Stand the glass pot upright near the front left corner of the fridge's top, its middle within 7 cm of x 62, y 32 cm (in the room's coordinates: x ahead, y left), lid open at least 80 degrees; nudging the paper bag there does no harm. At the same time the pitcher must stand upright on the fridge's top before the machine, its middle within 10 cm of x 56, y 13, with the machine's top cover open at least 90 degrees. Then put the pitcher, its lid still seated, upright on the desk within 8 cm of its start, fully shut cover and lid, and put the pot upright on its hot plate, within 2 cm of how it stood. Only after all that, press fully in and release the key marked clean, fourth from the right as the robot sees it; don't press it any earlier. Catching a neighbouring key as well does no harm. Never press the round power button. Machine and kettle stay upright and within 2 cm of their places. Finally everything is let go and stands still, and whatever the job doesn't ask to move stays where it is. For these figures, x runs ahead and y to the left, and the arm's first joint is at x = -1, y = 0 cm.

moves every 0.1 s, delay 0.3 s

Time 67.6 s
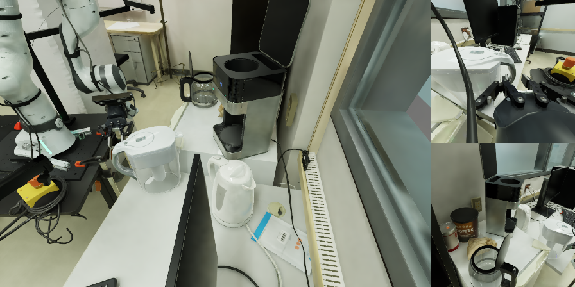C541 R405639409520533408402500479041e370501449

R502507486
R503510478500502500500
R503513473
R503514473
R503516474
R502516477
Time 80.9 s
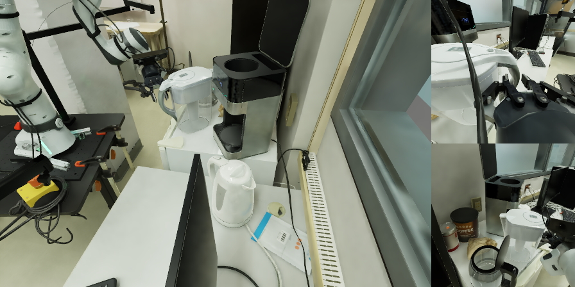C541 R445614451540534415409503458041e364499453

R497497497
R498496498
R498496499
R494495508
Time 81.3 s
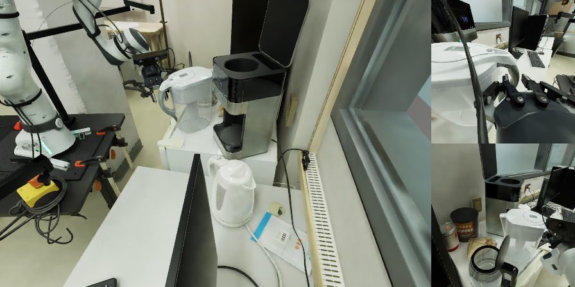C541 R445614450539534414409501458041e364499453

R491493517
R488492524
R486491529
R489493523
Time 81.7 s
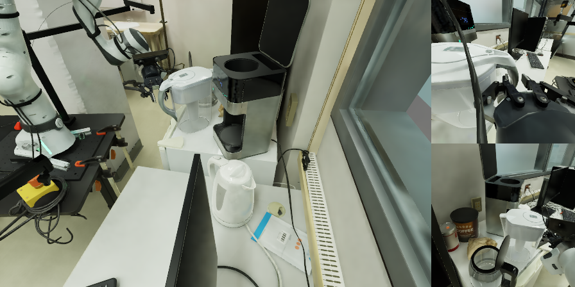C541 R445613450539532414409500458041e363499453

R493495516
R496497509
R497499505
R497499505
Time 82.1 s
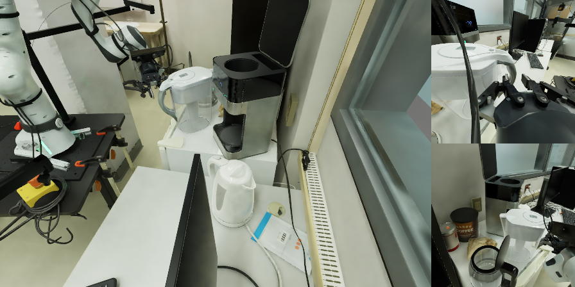C541 R442611456541532414410500457041e362499454

R497499505
R498499505
R498499504
R499500503
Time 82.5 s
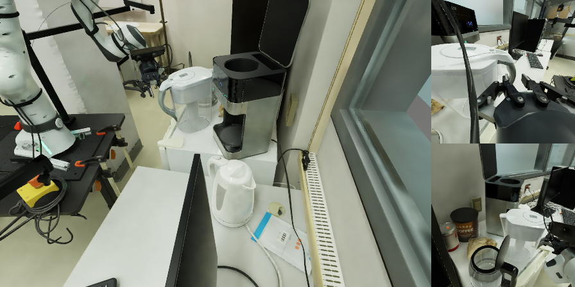C541 R442611456540532414409500458041e362499455

hold
hold
hold
hold
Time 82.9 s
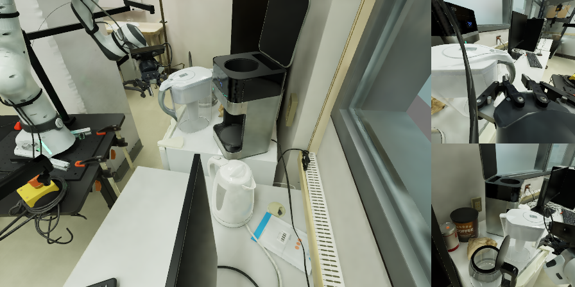C541 R441610458539532414409500458041e362499455

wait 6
R505500494
R509499489500498500500
R512501483
R515502478
R516505477501497500500
R515507479502496500500
R511507485502496500500
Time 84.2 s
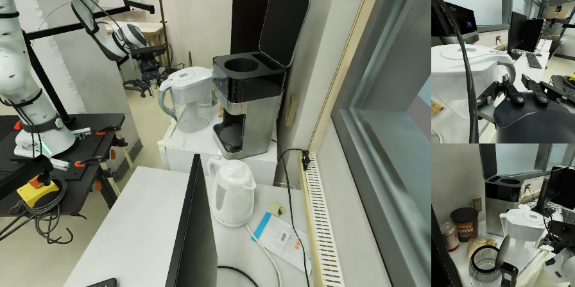C541 R443610455539531413409499459041e363499454

R508505491502496500500
R506504496502496500500
R505503498503496500500
R505503498503496500500
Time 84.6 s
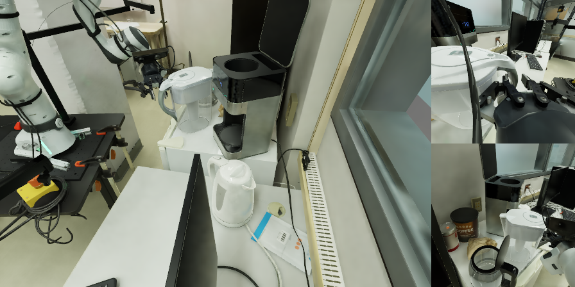C541 R445611450538531413409499460041e364499453

R505503498502496500500
R504501497502497500500
R504499497
R503498498
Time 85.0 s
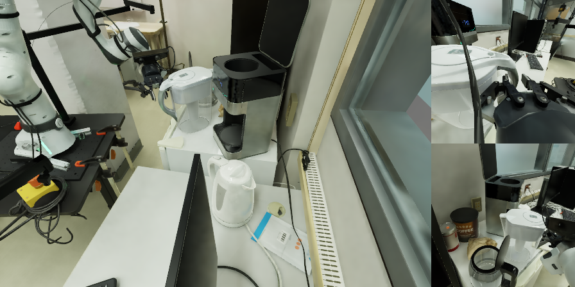C541 R445612450540532414409499458041e363499453

R502497499
R501497500
R501498501
hold
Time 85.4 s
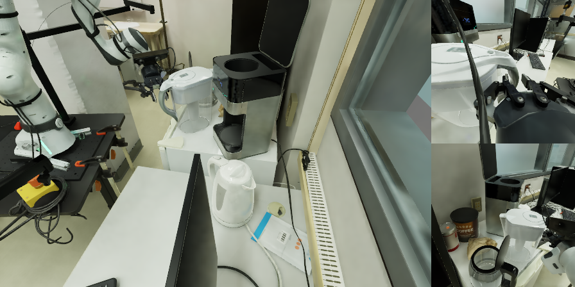C541 R446612449541533415410499456041e363498452

hold
hold
R500500501500500500460
R500500501500500500460
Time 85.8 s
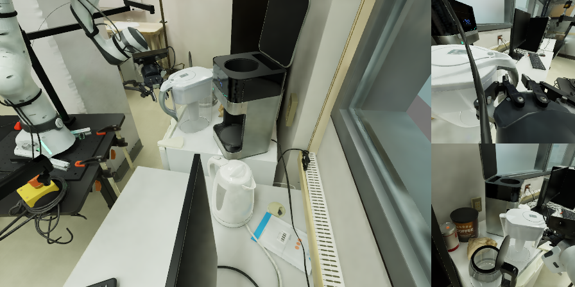C541 R446612449541533415410500456041e362498452

R500500501500500500462
R499501500500500500473
R498501500500501500474
R498501500500501499474
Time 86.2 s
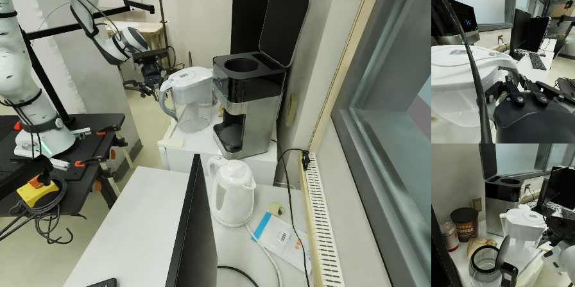C541 R447612449542533415410500456026e362498452

R498501500500501499474
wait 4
R498490500
R498478500
R498470500
R499461500
R500462500
R501464500
R501469500
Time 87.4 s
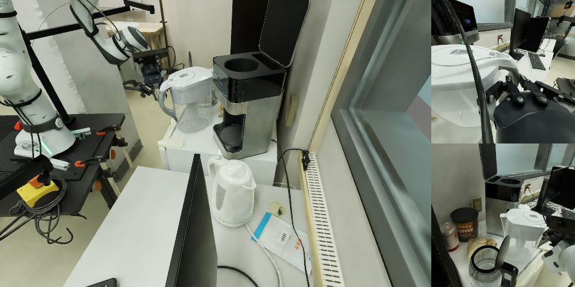C541 R446610449540534415410498456026e361497451

R500474499
R499476499
R499477499
R499478499
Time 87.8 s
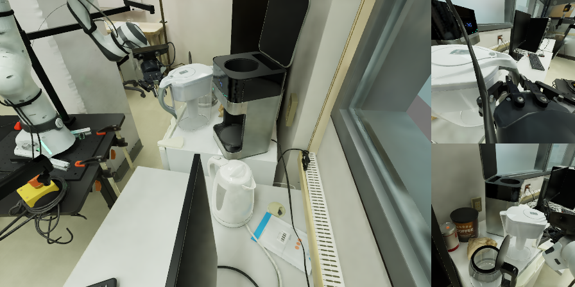C541 R446608450540534415410498456026e359496450

R499482499
R499488499
R499496499
hold
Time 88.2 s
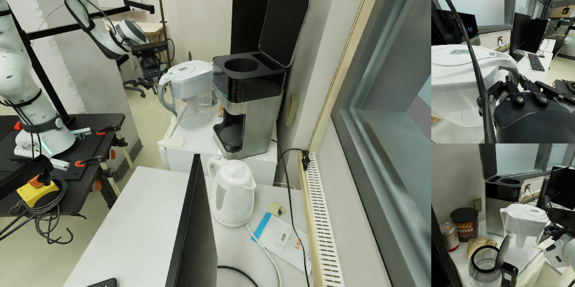C541 R446603450541533415410500456026e357495449

R500504500
R501504501
R502503502
R502503502
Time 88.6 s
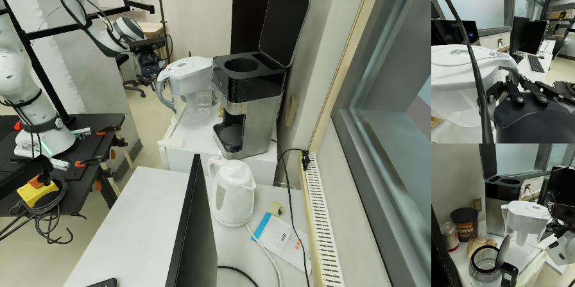C541 R446601449541533415410501456026e355494448

R503503502
R503503502
R503503502
R503502502
R503501502
R502500501
hold
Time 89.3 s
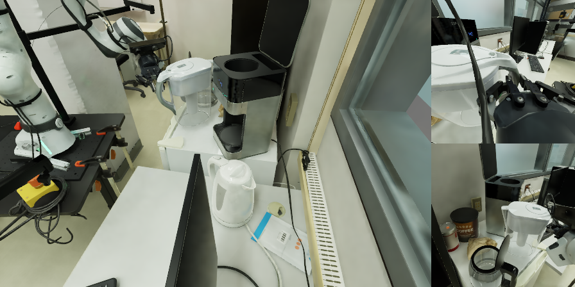C541 R446602449541533415410500456026e356495448

hold
hold
hold
hold
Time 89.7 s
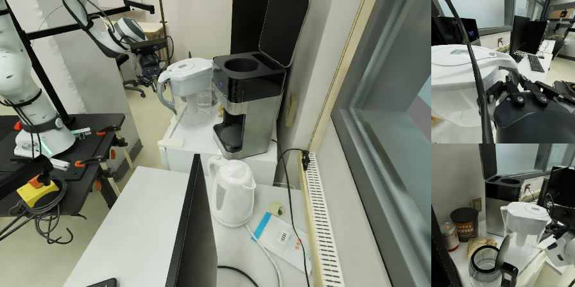C541 R446602449541532415410500457026e355495448

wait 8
R497488496
R494477493
R478475475500502501490
R461475458500504501490
R447482441500506502490
R439488431501506502490
R440492426501506502490
R442495426503506501490
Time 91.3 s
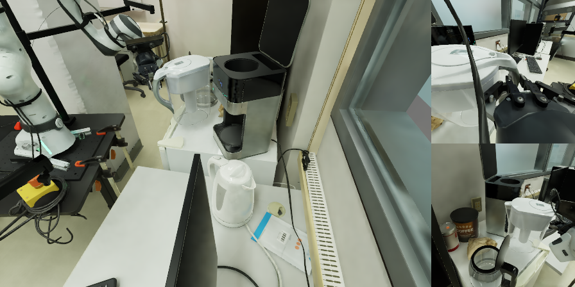C541 R440597442538531413408501460026e349492444

R448498426504506501490
R452499426505506500490
R457501426505506500490
R462502426505505500490
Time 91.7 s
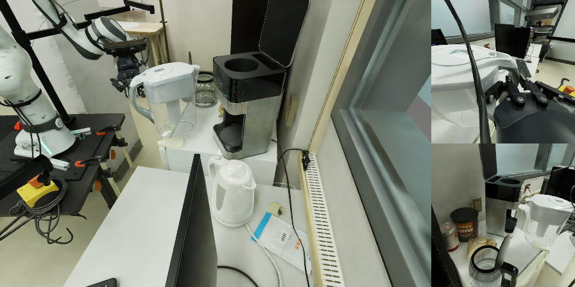C541 R424595421530528409405499469026e335489436

R469515432504503500490
R473527439504502500490
R481545458504501501490
R488558474504500500490
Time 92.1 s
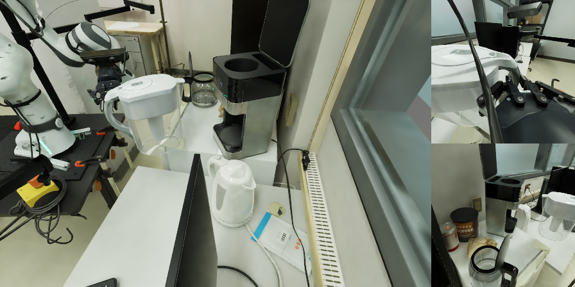C541 R412596398520529407402500479026e324489429

R496567489503499500490
R502573497
R505578500
R506580500502500503490
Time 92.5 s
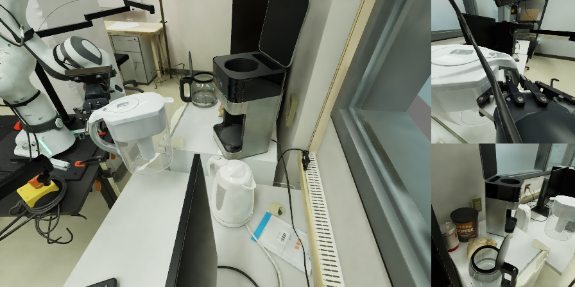C541 R405608387519531407402501480026e328489429

R506577499502501503490
R504573498501502503490
R502560497501503502490
R500549497501503502490
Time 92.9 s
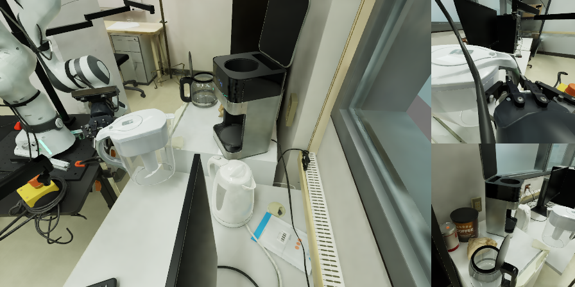C541 R406626387522531408403502477026e352492435

R498538497502502502490
R497531496
R495521496
R493514495502502501490
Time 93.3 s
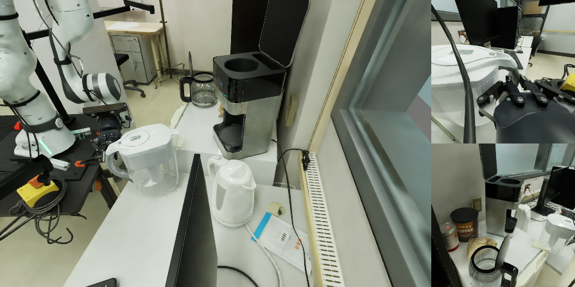C541 R408641388521531407403500478026e373501440

R492509495502503501490
R491506495502502501490
R491505495502502501490
R490505495502502501490
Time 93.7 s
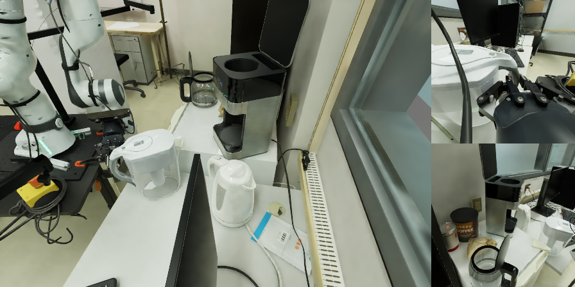C541 R409644388522531407403500477026e378505441

R491505496
R492504497
R494503498
R495503499
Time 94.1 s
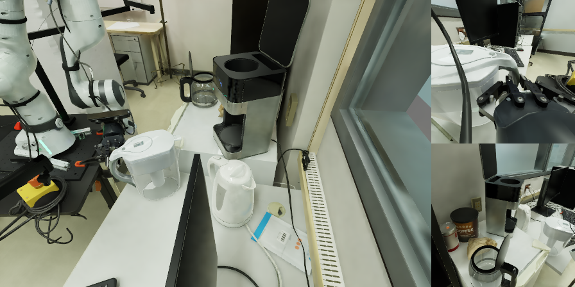C541 R408645387520531407402501479026e378505441

R495502500
R496502501
R497502501
R497502502
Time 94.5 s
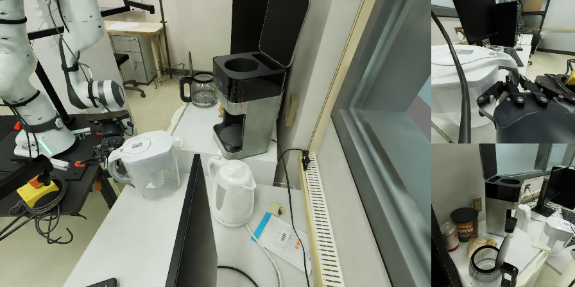C541 R407645386520532407402501479026e379505440

R498502502
R499502502
R500501502
hold
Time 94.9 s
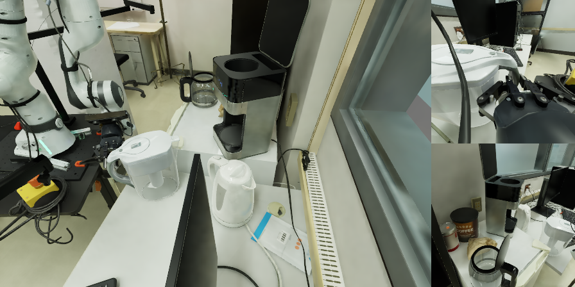C541 R406645386520532407402501479025e379505440

hold
hold
hold
hold
hold
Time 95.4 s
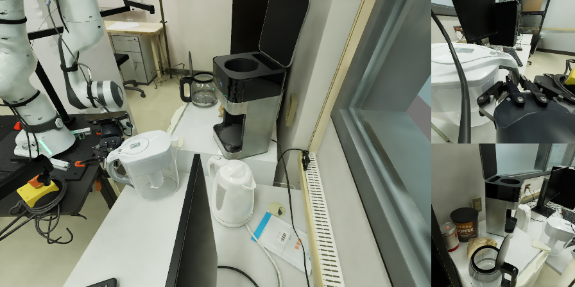C541 R406645386520532407402500479025e378505440

hold
hold
R500501501500500500516
R500501501500500500516
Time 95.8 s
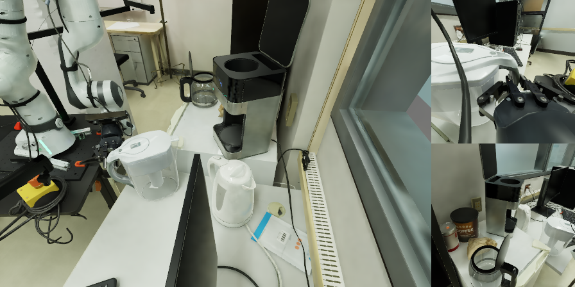C541 R406645386520532407402500479025e378505440

R500501501500500500516
R499500500499500500509
hold
hold
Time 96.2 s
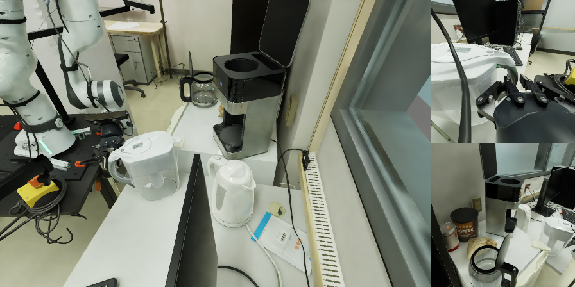C541 R407646387520534408402500479041e378504440

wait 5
R499497508
R497495518
R495491529
R495487537
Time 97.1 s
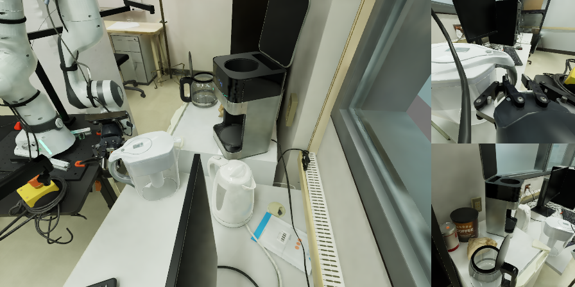C541 R406645387519533408402500480041e378504441

R503472545502500502500
R511458551504501504500
R524442555507502506500
R532431557510502508500
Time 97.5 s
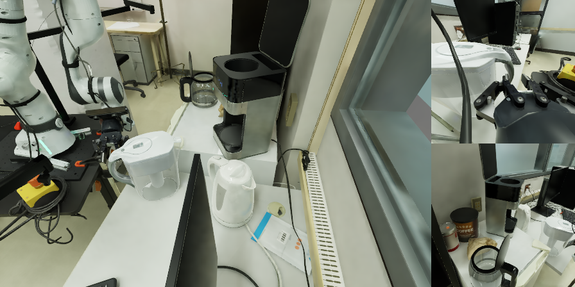C541 R403644396518533407402499480041e374502444

R537425556512502508506
R539423553514502509506
R542423549516502508508
R545424545517501508500
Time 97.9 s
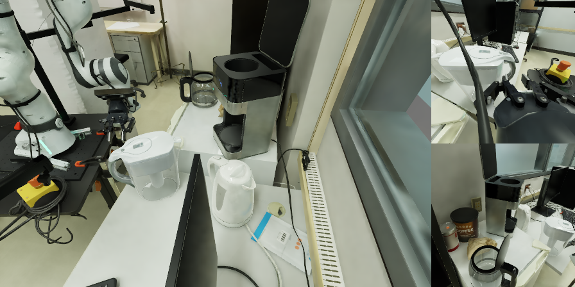C541 R409629414512540409402493484042e359495443

R549425540518501508505
R552426536519500507500
R558428528521500506506
R563430521523500504500
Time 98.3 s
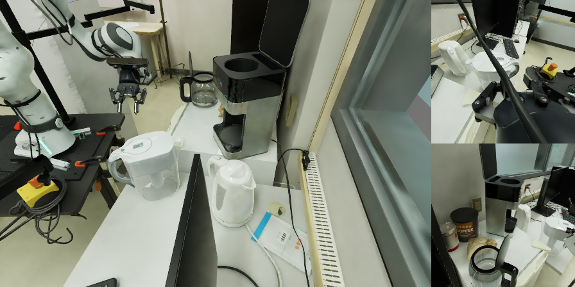C541 R423606431506558419402488484052e342490438

R568431512525499502506
R571432506526499499500
R575435501527498496506
R580437498528496492500
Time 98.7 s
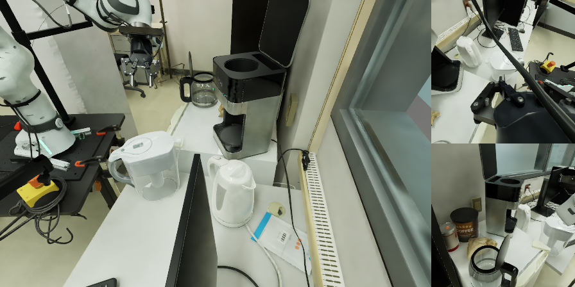C541 R437588439504573432402488482058e337489435

R584440493528495488507
R586442490527495485500
R589445487526496481507
R591447486526497479500
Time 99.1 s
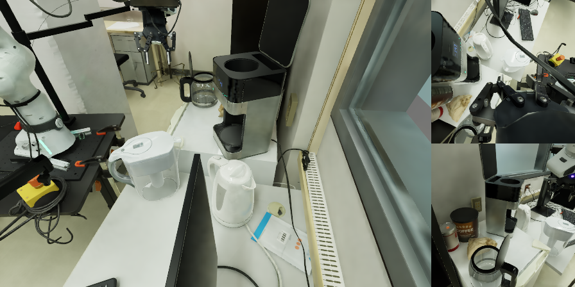C541 R457569441509589455402499478064e338489432

R593448485525497475507
R594448484524498472500
R595447485522500468507
R594447487522502466500
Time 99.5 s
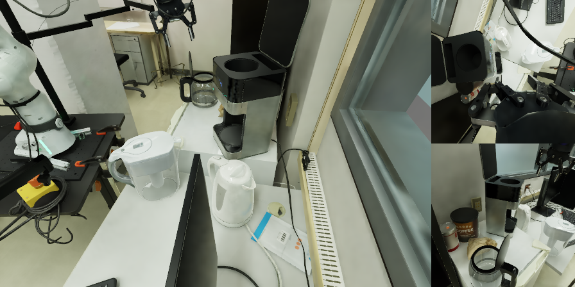C541 R479553439529594483406525479072e341489430

R593446492521505463508
R592446495520508461500
R589452502517510463506
R587457507515511465500
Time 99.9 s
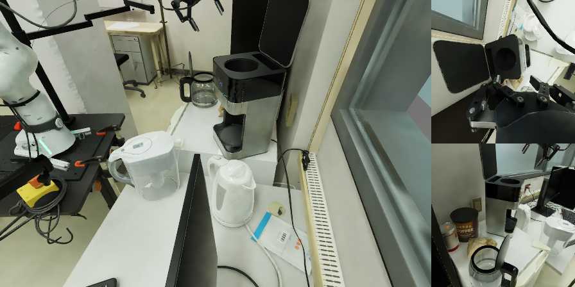C541 R504537439558581507420559492081e347490430

R582474512510508474500
R578488514505505483500
R575499511501503490500
R573502509500503493500
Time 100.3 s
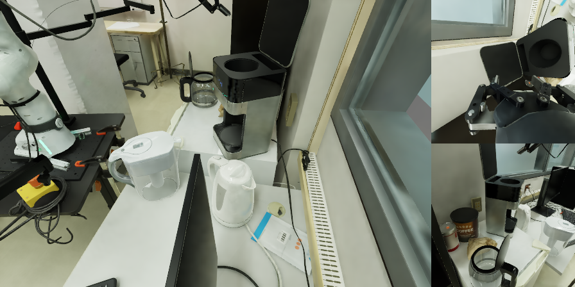C541 R526525443583555513444582513087e359494432

R565501505499503494500
R557500503499502494500
R541496498498502495500
R528493494497502496500
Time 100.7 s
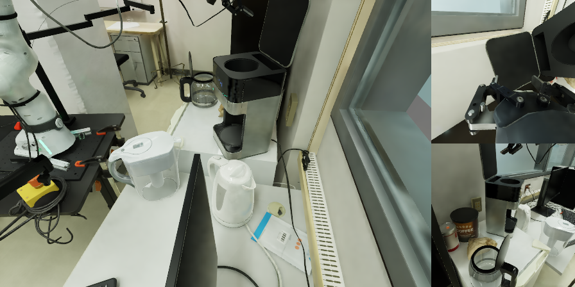C541 R542528449585550513448584516087e373501436

R518491491497502497500
R512491489497501497500
R509492488497501498500
R508494488497501498500
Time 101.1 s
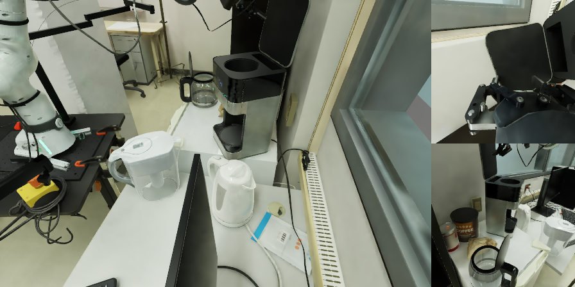C541 R550530452587548513450585517087e381506438

R507496489497501499500
R505499491
R503501495
R501501498
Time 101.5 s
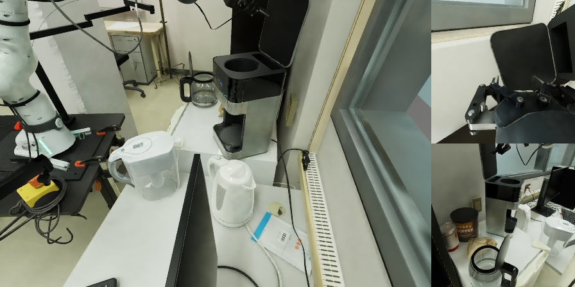C541 R552527450587547512452586516087e382507438

hold
hold
hold
hold
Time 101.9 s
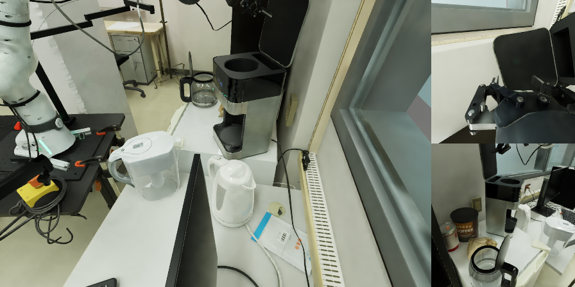C541 R553528449588547511452586515087e383508437

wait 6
R504502503
R509504506
R510510506
R512515506
R505516502
R499515498
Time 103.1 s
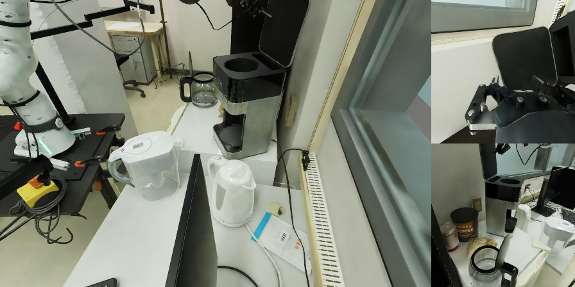C541 R553528450587548512451586515087e384509438

R485514494
R474514489
R462516485
R454518483
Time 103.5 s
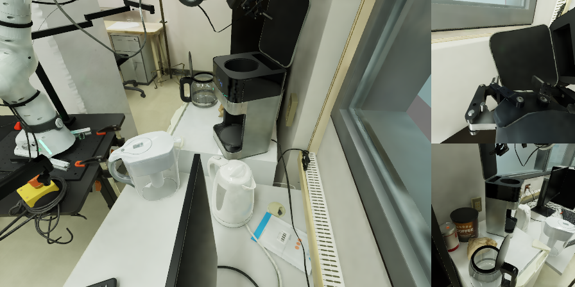C541 R554530450588547512452586515087e384508437

R449522481
R446525480
R441529478498501510500
R437532476497501517500
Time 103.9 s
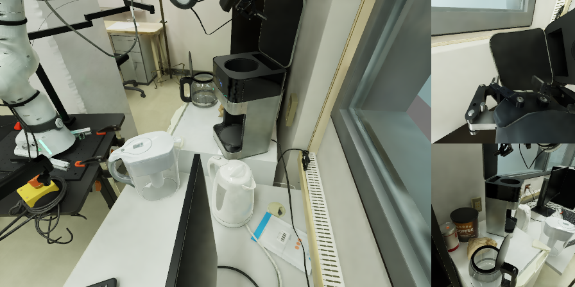C541 R547530448588545512453587516087e378504435

R437545476496501520500
R439557477497501521500
R446569480498501517500
R455569484499501513500
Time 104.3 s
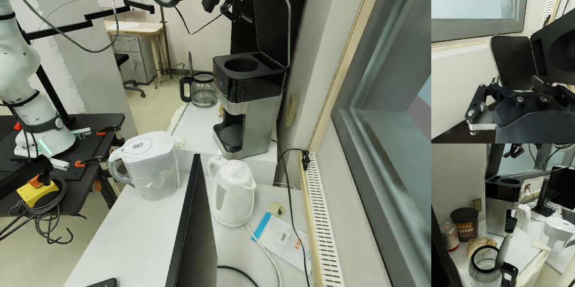C541 R533532443584553511446583513087e367497433

R454557485499500509500
R450543484499500506500
R452524484499500503500
R455510483
